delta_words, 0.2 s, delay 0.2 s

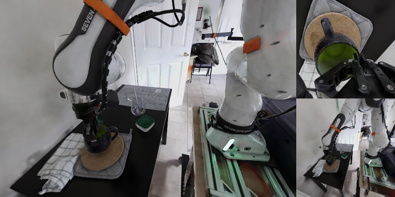R -211 351 264, -2 98 -21, 31 -19 -93, 8. Camera 479, -2 54 84, 100 4 0

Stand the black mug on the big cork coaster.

R right 1 down 10 tipaway 0 close 5
